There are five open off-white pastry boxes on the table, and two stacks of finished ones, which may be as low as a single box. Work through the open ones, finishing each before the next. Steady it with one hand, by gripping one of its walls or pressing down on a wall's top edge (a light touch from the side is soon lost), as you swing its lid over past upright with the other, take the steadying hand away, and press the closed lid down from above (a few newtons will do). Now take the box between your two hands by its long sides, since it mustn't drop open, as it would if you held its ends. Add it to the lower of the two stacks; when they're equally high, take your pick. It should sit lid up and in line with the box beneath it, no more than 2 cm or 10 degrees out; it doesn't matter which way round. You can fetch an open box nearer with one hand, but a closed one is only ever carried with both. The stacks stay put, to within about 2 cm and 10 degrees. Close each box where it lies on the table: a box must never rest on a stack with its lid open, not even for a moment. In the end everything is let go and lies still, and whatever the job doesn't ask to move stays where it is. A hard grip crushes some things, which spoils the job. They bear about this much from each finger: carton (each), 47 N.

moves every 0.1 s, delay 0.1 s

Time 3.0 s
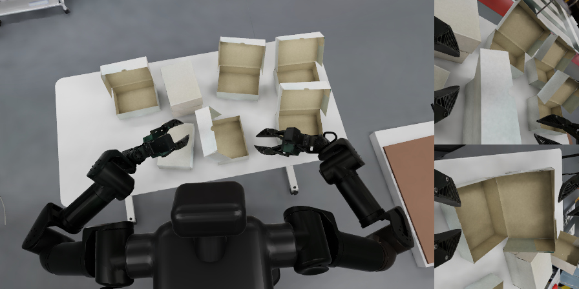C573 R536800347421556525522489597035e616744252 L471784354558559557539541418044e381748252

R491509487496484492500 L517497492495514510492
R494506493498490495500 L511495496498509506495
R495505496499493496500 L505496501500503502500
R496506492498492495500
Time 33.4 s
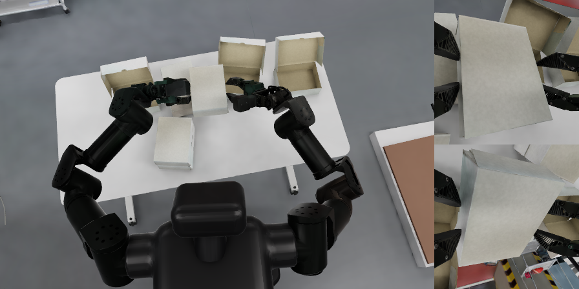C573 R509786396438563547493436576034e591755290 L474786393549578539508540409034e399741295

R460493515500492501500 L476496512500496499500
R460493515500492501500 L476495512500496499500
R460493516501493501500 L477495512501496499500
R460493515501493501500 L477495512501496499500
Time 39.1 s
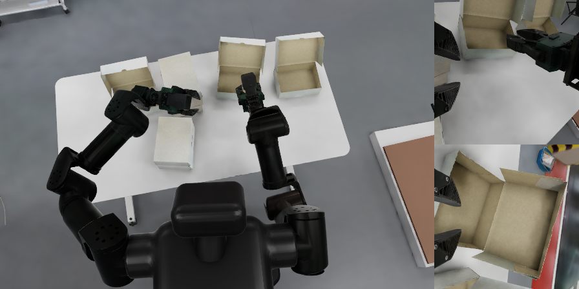C573 R531801407495563577598489516035e552771283 L484785378559578522481540410034e396740293

R515506497497508504500 L504502498
R515506497497509504500
R516507497497508503500
R513505498498506502500
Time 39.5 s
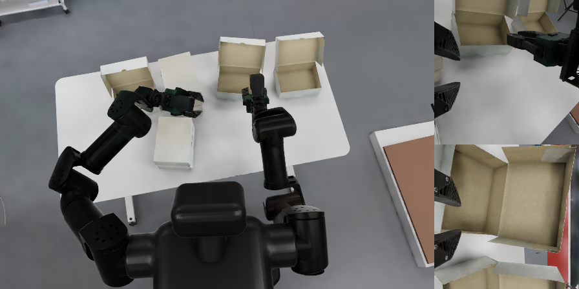C573 R537804405501566575600496503035e552771282 L485786377559578521479540411034e397740294

R509504498498505502500
R507504498499505502500
R508503499499504502500
R507504499499504502500e507500501
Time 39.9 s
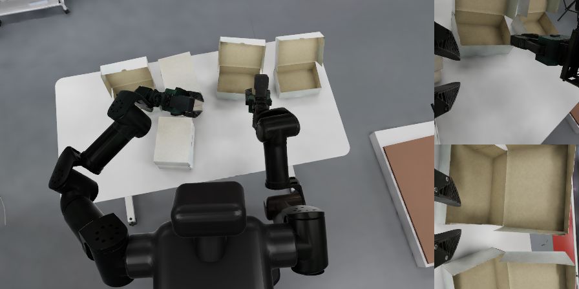C573 R541806405505568573600498495035e552771282 L485786377560578521479540411034e397740294

R508504499499504502500e508500502
R508503499499503501500
R504501499
Re504499502
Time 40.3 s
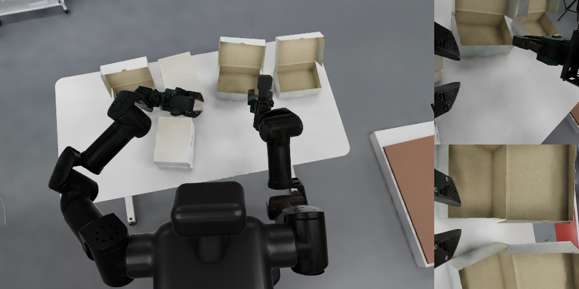C573 R543807404507569572600500491035e554771282 L485786377560578521479540411034e397740294

Re505499502
R502500501
hold
hold
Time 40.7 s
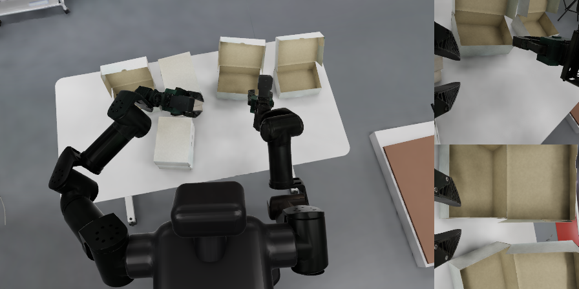C573 R543807404507569572600501490035e555771282 L485786377560578521479540411034e397740294

R500512508
R501525516
R502529515
R501521511499500499482e516494511
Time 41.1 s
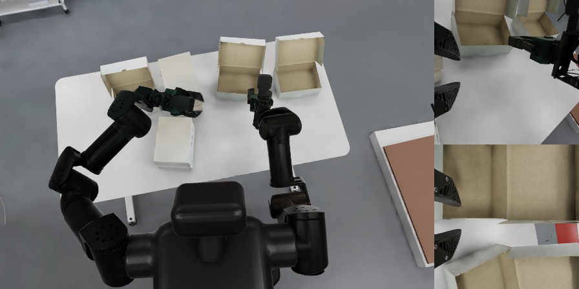C573 R543813408506569572600501490035e556770283 L485786377560578521479540411034e397740294

R501515508499500499482e519494510
R505509505500500498470
R501504502500500499478
R500502500500500500488
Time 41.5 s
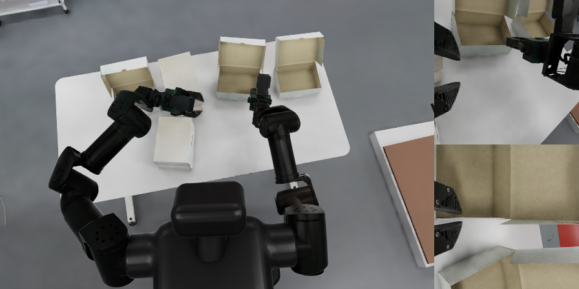C573 R544818411507569572600500490007e561769286 L485786377560578521479540411034e397740294

Re507498502
R502500498500498500500e515498501
R504499497500496499500
R507495493500491499499
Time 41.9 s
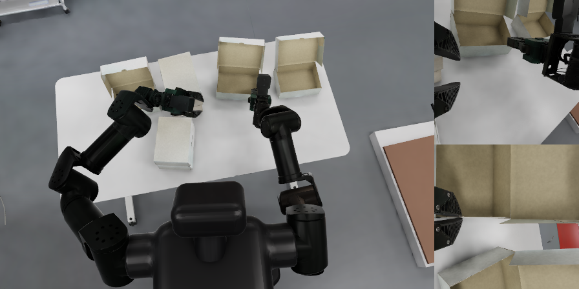C573 R544818411505569572600500492002e565768286 L485786377560578521479540411034e397740294

R508492490500487500499
R514491488500484499499
R513491486500482499499e550485496
R514494487500481499499e550481496
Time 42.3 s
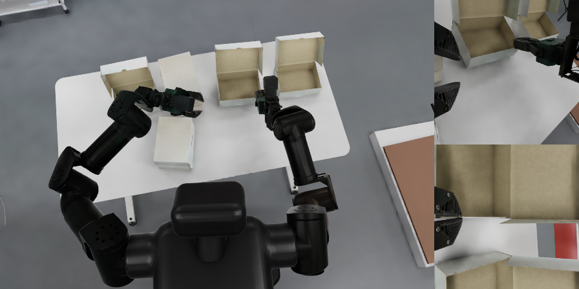C573 R546815407490569572599501513002e577765284 L485786377560578521479540411034e397740294

R514496488500481499499
R512499488500481498499
R510500489500481498499
R509501489500481499499
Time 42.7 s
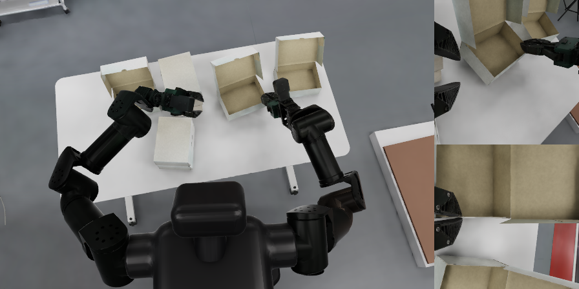C573 R549813401470569566591501541002e594757282 L485786377560578521479540411034e397740294

R509501490500481499499
R508502489500482499499
R506501489500482499499
R505502488500481499499
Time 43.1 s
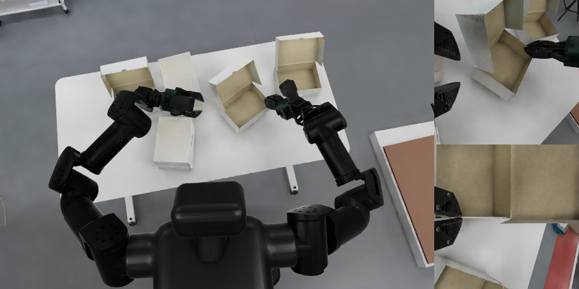C573 R550813396452569555576501565002e603749283 L485786377560578521479540411034e397740294

R504501488501481499499
R499503489500482499499
R494505490500482499499
R487506493500483500499
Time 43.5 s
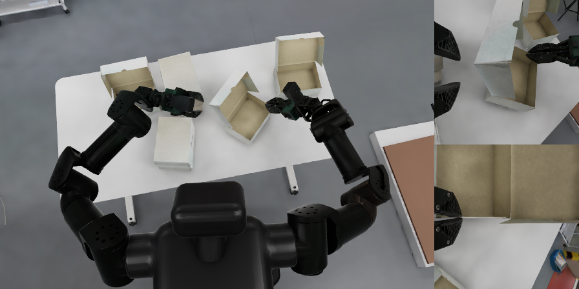C573 R550814391440569541557501582002e606745285 L485786377560578521479540411034e397740294

R484507494500485500499
R485505496500489500499
R488503498500492500499
R490503498500493501499
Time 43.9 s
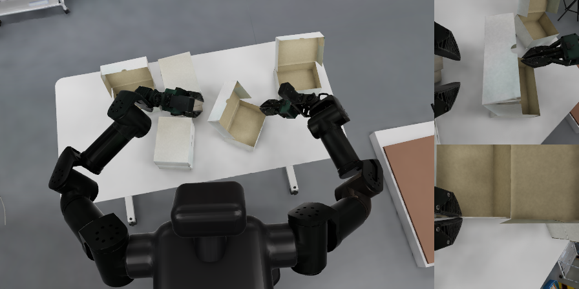C573 R544817388433569526536500593002e602746290 L485786377560578521479540411034e397740294

R492502498500494501499
R494503499500495500499
R493502499500496500499
R492502499500496500499
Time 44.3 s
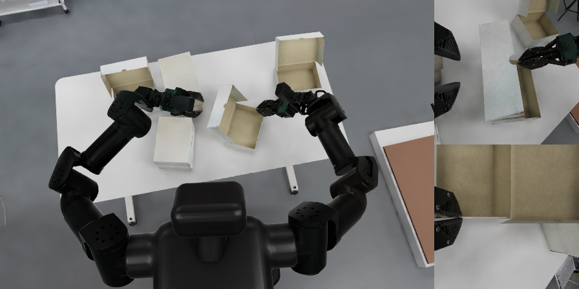C573 R541818387431569520528500596002e599746293 L485786377560578521479540411034e397740294

R493502498500495500499
R495502499500497500499
R498501500
hold
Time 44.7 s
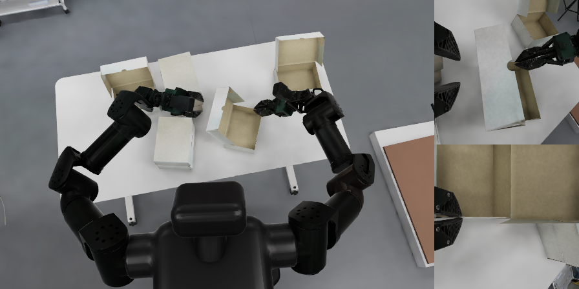C573 R538818387430569516523500597002e597746295 L485786377560578521479540411034e397741294

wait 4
L511510497
L521520494
L521521492
L524508493
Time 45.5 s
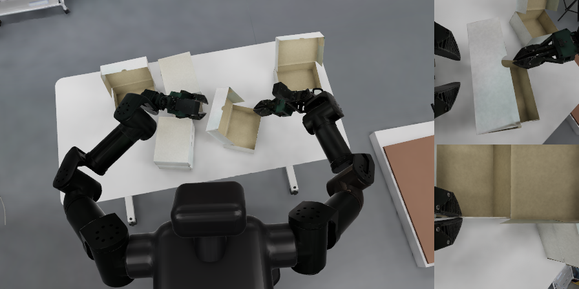C573 R538818387430569516523500597002e597746295 L489790377559578521479540411034e399742294

L530498494
L533493492
L533492493
L534493494
